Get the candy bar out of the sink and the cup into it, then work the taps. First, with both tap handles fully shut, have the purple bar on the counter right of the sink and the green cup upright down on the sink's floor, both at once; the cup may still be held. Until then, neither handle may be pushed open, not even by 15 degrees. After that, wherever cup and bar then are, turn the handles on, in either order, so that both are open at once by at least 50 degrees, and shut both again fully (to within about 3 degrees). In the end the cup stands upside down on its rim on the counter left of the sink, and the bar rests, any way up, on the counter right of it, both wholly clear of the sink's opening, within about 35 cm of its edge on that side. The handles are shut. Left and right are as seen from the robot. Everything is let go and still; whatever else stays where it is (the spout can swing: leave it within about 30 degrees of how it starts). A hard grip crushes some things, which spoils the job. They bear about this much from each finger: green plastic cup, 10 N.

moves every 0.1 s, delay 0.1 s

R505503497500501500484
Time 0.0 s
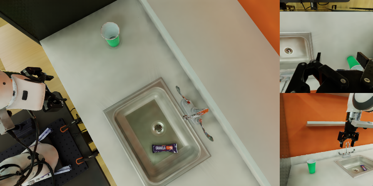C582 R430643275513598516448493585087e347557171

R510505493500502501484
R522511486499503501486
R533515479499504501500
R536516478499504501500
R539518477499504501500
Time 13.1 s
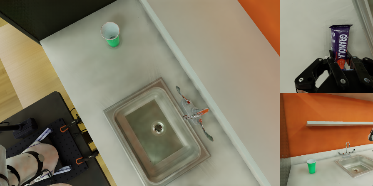C582 R556709155500600500498500600034e455588188

R504503499
R504503499
R504505499
R504507499
R504505499
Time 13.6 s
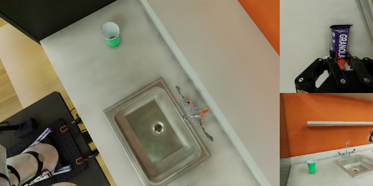C582 R556712154499600500498500600034e456590187

R504502499
R505499499
R504498499
R504498499
R504498499
R503498499
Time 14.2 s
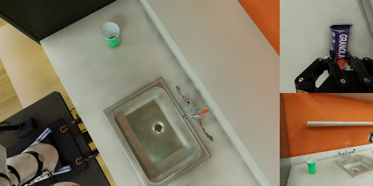C582 R557713154499600500498500600034e456591187

R502499500
hold
hold
hold
hold
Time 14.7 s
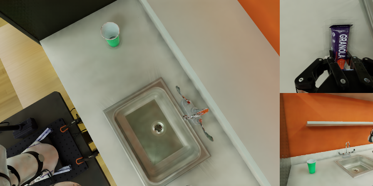C582 R558712154500600500497500600034e456592187

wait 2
R499499500500501500517
R499499500499501500517
R499499500499501500517
R499499500499501500512
hold
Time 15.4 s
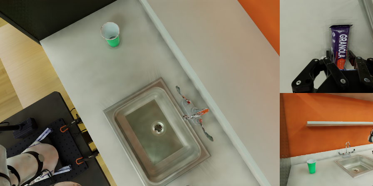C582 R557712154500600500497500600051e456592187

hold
hold
hold
hold
hold
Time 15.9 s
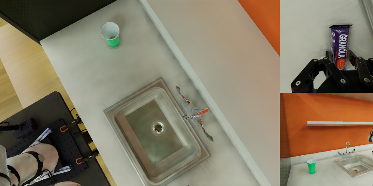C582 R557712154500600500498500600051e456592187

hold
hold
R499493499499499500536
R499486498500499500536
R498468500500500500534
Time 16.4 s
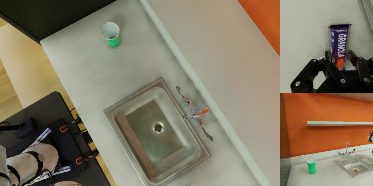C582 R558712155500600500498500600058e456591187

R496451501500500501524
R485446519502503505515
R474448536504506508506
R468465546505508510500
R465482549506508510500
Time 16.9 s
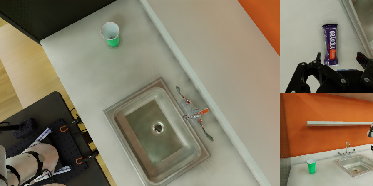C582 R557696160497600503502497600087e453584189

R465495546506509510500
R472501533505507507500
R474501534506507507500
R474499538507508507500
R473497544508509508500
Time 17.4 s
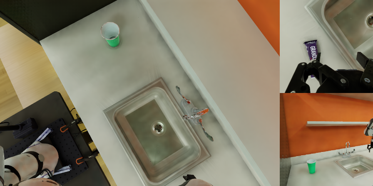C582 R548693174487599508512494599087e449578194

R478496537506507506500
R478495538506507506500
R476495541507508507500
R473496545508509508500
R478496537507507506500
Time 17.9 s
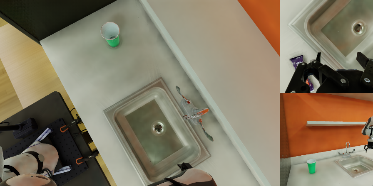C582 R541693188480597515523490597087e447575197

R478496537507507506500
R477495540507508506500
R474495545508509507500
R478495537507507506500
R478494538507507506500
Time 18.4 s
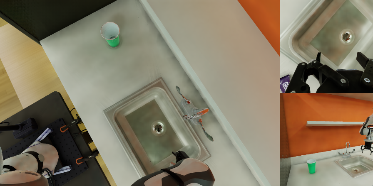C582 R533693202474594523532486594087e445573199

R477494540507508507500
R475494544507509508500
R479494536506507506500
R479494537506507506500
R477493540507508507500
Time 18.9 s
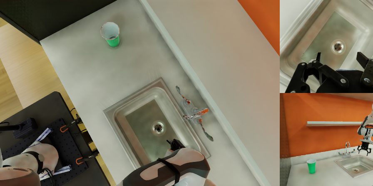C582 R527693215469590530542484590087e444571201

R475493544508509508500
R480493536506507506500
R479494537506508506500
R478493539507509507500
R476493544508509508500
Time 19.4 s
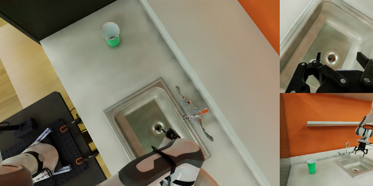C582 R520692228465585539551483584087e442569203

R480493535506507506500
R480493536506507506500
R479492539506509506500
R477492544507510507500
R481493535506508506500
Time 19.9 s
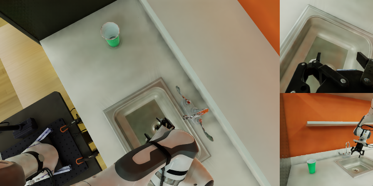C582 R512692242461579547560482578087e441568205

R481493536505508506500
R481493538506509506500
R480493543506510506500
R484494534505508504500
R484495535505508504500
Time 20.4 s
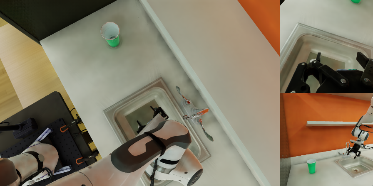C582 R505691256459572556568484571087e439567207

R483495538505509505500
R481495542506511506500
R486495534504509504500
R485495535504509505500
R485494537505510505500
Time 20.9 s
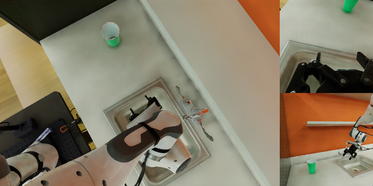C582 R498690269458565563575486564087e438566209

R483494542505511506500
R486495533504509504500
R485496534504509504500
R485495537504509505500
R483494541505510506500
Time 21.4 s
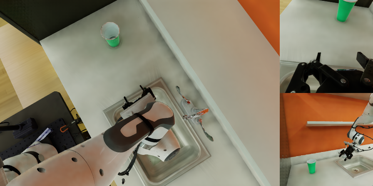C582 R491690283460558571582489556087e437565212

R487495533504509505500
R487497534503509505500
R487497537504509505500
R485498542504510505500
R489499534503508504500
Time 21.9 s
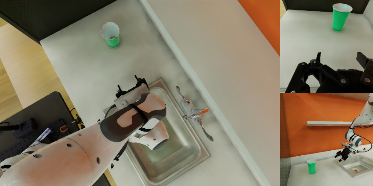C582 R484689296462550577587493548087e436565214

R488502535503508504500
R489504538503508504500
R488506543504508505500
R492507535503507504500
R493511537502506503500
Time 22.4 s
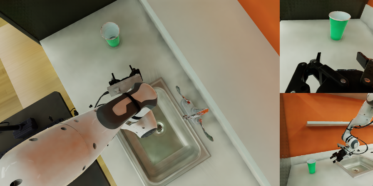C582 R478689309465545582591496541087e436566218

R494513539502506503500
R494514544503506503500
R497512538503505502500
R500513536503504501500
R504512533503504500500
